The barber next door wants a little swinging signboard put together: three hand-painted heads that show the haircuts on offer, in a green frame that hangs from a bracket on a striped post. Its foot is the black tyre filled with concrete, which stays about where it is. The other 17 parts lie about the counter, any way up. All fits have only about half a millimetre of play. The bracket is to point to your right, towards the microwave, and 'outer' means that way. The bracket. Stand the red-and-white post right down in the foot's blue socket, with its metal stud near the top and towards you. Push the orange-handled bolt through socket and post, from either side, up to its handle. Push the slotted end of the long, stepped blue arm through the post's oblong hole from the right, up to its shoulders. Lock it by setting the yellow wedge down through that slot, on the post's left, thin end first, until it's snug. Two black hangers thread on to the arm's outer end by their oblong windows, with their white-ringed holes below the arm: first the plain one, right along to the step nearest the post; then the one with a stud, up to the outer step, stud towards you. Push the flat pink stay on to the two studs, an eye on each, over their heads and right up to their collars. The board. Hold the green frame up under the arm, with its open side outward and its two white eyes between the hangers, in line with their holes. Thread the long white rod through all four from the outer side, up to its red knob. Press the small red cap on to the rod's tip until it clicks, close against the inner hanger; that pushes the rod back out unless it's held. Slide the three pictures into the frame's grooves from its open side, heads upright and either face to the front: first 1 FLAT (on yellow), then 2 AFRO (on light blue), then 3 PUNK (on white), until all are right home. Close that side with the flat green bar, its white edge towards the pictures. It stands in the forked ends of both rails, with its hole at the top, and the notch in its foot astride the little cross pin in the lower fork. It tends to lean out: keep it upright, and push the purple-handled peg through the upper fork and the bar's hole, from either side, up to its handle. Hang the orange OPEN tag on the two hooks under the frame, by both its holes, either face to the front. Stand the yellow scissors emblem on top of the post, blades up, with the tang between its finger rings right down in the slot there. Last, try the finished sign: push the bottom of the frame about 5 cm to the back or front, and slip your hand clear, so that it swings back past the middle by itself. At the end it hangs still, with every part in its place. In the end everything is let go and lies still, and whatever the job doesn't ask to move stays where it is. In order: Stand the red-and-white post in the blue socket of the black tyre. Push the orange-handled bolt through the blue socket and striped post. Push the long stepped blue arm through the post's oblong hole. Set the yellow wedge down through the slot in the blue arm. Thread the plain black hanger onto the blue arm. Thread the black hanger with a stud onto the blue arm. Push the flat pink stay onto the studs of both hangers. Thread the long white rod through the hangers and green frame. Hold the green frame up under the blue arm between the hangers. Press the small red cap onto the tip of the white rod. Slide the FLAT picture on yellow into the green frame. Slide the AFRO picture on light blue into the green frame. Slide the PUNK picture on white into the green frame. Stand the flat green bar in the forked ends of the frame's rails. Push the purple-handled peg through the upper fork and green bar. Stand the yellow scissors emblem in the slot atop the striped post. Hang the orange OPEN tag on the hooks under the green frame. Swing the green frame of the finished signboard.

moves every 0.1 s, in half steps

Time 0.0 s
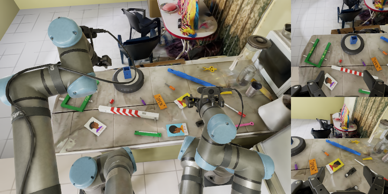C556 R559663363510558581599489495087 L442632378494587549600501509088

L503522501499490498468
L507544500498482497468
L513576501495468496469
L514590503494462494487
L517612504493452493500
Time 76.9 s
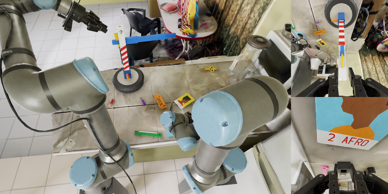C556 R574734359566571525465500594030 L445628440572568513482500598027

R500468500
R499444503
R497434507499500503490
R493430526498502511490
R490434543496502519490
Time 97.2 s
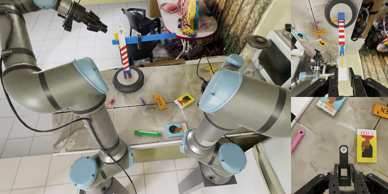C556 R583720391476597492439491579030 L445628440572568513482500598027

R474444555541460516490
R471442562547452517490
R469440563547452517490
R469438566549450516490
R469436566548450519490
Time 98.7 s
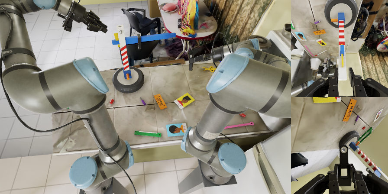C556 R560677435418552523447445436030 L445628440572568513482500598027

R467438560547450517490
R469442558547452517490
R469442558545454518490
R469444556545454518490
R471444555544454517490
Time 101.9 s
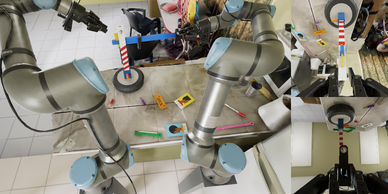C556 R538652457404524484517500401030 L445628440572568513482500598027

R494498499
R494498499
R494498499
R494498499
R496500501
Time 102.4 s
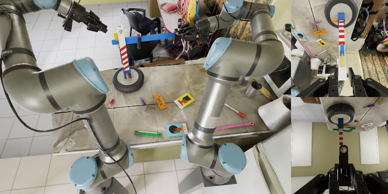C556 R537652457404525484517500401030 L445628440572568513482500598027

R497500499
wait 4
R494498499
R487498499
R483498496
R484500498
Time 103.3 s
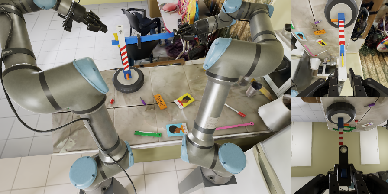C556 R535652456404525484517500401030 L445628440572568513482500598027

R486500497
R487500499
R489500498
R490500499
R492500498
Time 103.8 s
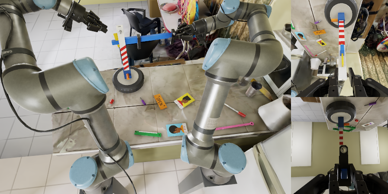C556 R532652456404525484517500401030 L445628440572568513482500598027

R492498498
R492498498
R492500498
R493500500
R494500499
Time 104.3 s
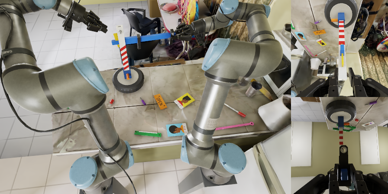C556 R531652456404525484517500401030 L445628440572568513482500598027

R494500499
R494500499
R493500500
R493500500
R493500500
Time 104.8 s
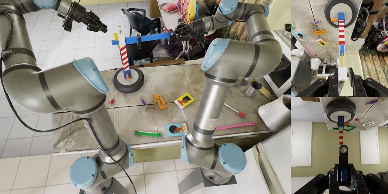C556 R529652456404525484517500401030 L445628440572568513482500598027

R494500499
R494500499
R494500499
R494500499
R497500499
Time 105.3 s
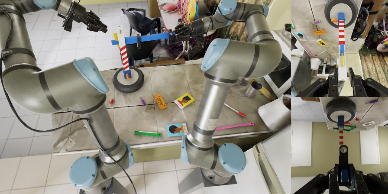C556 R528652455404525484517500401030 L445628440572568513482500598027

hold
hold
R499500498500500500514
R499500498500500500514
R500500500500500500514
R501500502500500500510
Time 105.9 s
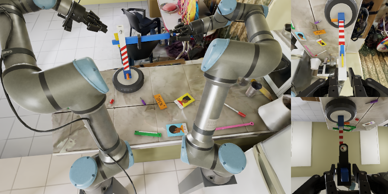C556 R528652455404525484517500401044 L445628440572568513482500598027

hold
hold
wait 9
R521494503
R540488507
R563486509501500497500
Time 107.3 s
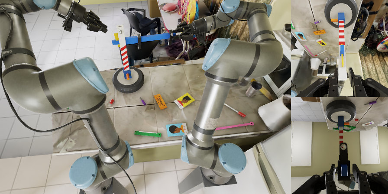C556 R533650456404525484517500401044 L445628440572568513482500598027

R568486506
R565498494501500494500
R555508481502500492500
R539526458502500484500
R531534442503500479500
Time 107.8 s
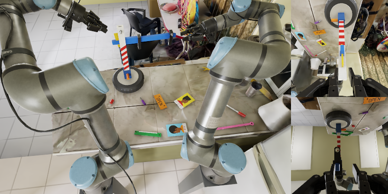C556 R546653452407532484517499401044 L445628440572568513482500598027

R514554415505500471500
R507564400506500465500
R488570386507500462500
R478570385507502462500
R465570384507502462500
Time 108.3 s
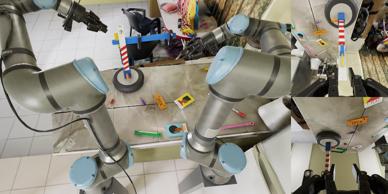C556 R545668429419557486516499401044 L445628440572568513482500598027

R461570385507500462500
R462572386507500462500
R464572385507500462500
R475574385507500462500
R486574383507500462500
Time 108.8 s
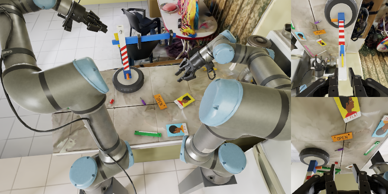C556 R538685402440579490516499401044 L445628440572568513482500598027

R507572390507500462500
R522568395506500465500
R550564405504500466500
R567562409505500468500
R591558420506502470500
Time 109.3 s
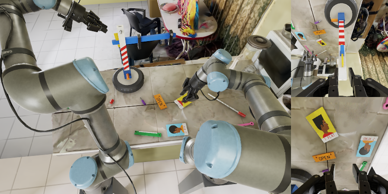C556 R548701380463593493516499401044 L445628440572568513482500598027

R601554425506500472500
R615548435505502475500
R619544441504500476500
R626538452505500478500
R626536456504500481500
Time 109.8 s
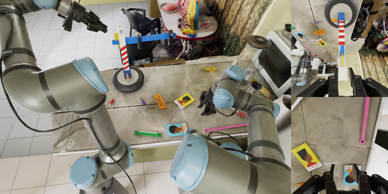C556 R574711366482598497515500401044 L445628440572568513482500598027

R630532461504500483500
R631532463502500484500
R634530468502500484500
R634528468502500484500
R626524473503500486500
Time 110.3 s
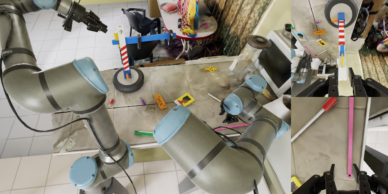C556 R605718358495600499515500401044 L445628440572568513482500598027

R615522475502500489500
R592518483502500492500
R574514485500500493500
R539508494
R517504496
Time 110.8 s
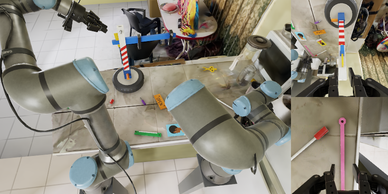C556 R622721355500600500515500401044 L445628440572568513482500598027

hold
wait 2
R498522501
R498544501
R497560499
R497560499
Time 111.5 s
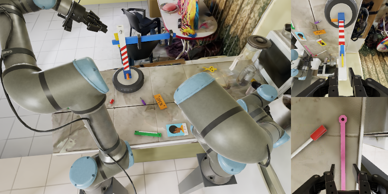C556 R622728355501600500515500401044 L445628440572568513482500598027

R500554500
R500548500
R500528500501500502460
R497512499501500502460
R498500501500500500460
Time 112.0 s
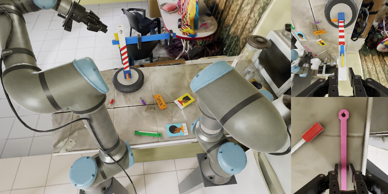C556 R623736355500600500515500401028 L445628440572568513482500598027

R498500501500500500471
R500500500500500500487
R500500500500500500488
R500500500500500500488
R500500500500500500488
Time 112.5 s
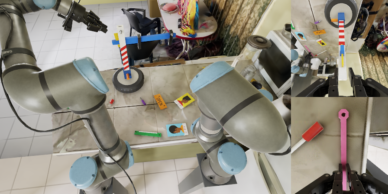C556 R622736355500600500515500401011 L445628440572568513482500598027

hold
hold
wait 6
R500478500
R500458500
R496434505
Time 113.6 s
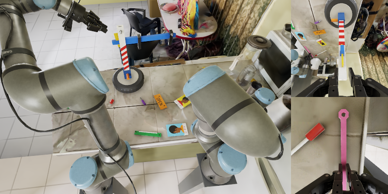C556 R622731355500600500515500401011 L445628440572568513482500598027

R491430508503500501490
R476428525508500502490
R462434537514502503490
R440432558522502505490
R427426567528502506490
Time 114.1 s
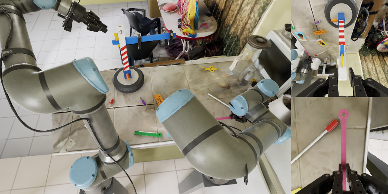C556 R616717361498600508514508401011 L445628440572568513482500598027

R416422576532502508490
R411420577532502508490
R410420578532504508490
R409420576533502507490
R409420573534504509490
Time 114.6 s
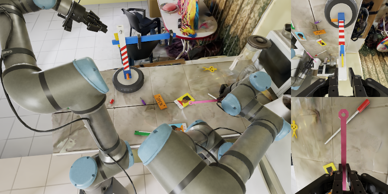C556 R593698380491593535510536407011 L445628440572568513482500598027

R408420574534502509490
R405420574534504509490
R405422574534502509490
R403424570535502510490
R402428569535502510490
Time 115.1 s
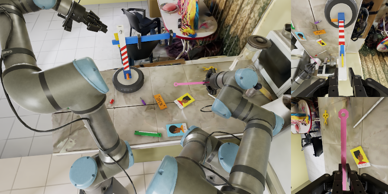C556 R572680397486579560505561421011 L445628440572568513482500598027

R398428566535504510490
R398428566537504509490
R396432563538504511490
R396434563538502511490
R393436560538502511490
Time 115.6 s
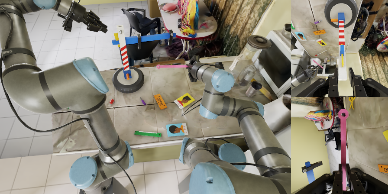C556 R549663412483556581497582443011 L445628440572568513482500598027

R392432561538502511490
R389434558541504512490
R388434559541504512490
R387438554541504512490
R385438554541504512490
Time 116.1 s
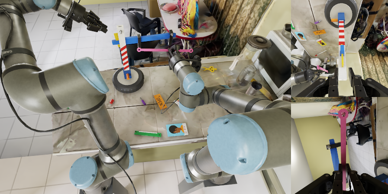C556 R523648425482525595488595472011 L445628440572568513482500598027

R395448544538504511490
R404456539535504510490
R427468531527502509490
R440476529520502506490
R467488533511500502490
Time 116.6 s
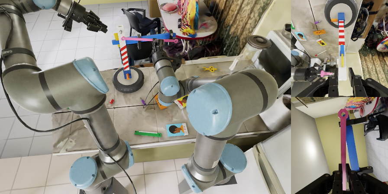C556 R505639434483502599481598495011 L445628440572568513482500598027

R480494539
R494500528
R498500511
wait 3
R499500506
R497502514
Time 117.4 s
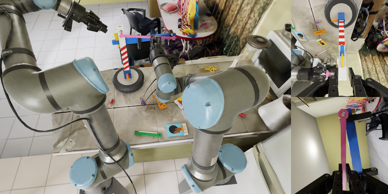C556 R504639438483500598481598496011 L445628440572568513482500598027

R496502519
R496502519
R498500511
R498500504
hold
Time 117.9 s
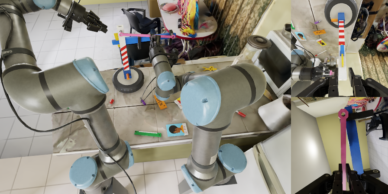C556 R503639441483500598481598496011 L445628440572568513482500598027

hold
R499500506
R498500508
R498502511
R498502508
R498502508
R498500508
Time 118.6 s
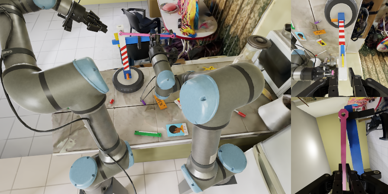C556 R503639443483500598481598496011 L445628440572568513482500598027

R499500510
R499500510
R498502508
R497502507
R499502506
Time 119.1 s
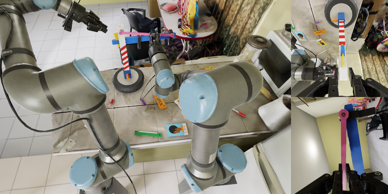C556 R502639444483500598481598496011 L445628440572568513482500598027

R499500506
R500500507
R499500506
R499502506
R499500506
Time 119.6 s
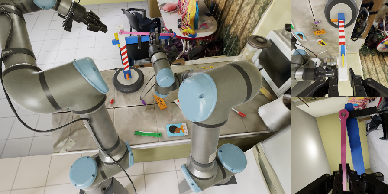C556 R502639445483500598481598496011 L445628440572568513482500598027

R499500506
R500500507
R498502508
R499502506
hold
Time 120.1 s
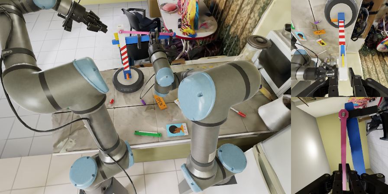C556 R502639447483500598481598496011 L445628440572568513482500598027

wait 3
R499500503
R499500506499502498490
R499500506
hold
hold
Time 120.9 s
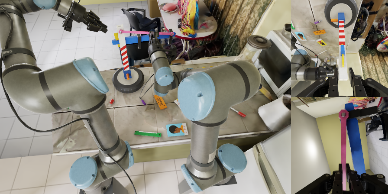C556 R502639447484501599482598496011 L445628440572568513482500598027

hold
hold
R500500500500500500514
R500500500498500501514
R500500500498500501514
R500498500500500500506
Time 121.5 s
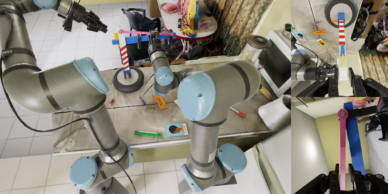C556 R502640448484502599481598495025 L445628440572568513482500598027

R501496497
R501496497
hold
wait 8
R503500479
R508500457
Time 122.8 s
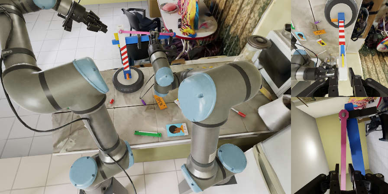C556 R502640447484501599482598496025 L445628440572568513482500598027

R514500434
R519502426498502501500
R531512434492504503523
R540520448487506502523
R566538462478510503522
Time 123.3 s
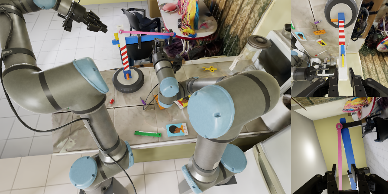C556 R507642432485505599481598492038 L445628440572568513482500598027

R583548463472514501510
R605562463464518504500
R611568459462518503500
R616572455459518503500
R616570455459518503500
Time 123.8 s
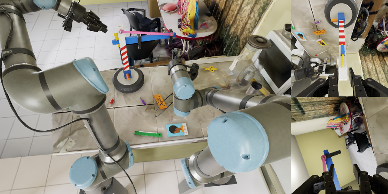C556 R530656422497532595476592468048 L445628440572568513482500598027

R615570456459520503500
R616570455460520505500
R615572454459520503500
R617572453459518503500
R615572454459518503500
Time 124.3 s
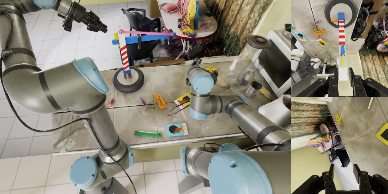C556 R559674411511564576467574442048 L445628440572568513482500598027

R616570455460518505500
R615570454459520503500
R615570454459520503500
R615570454459520503500
R616568455460518505500
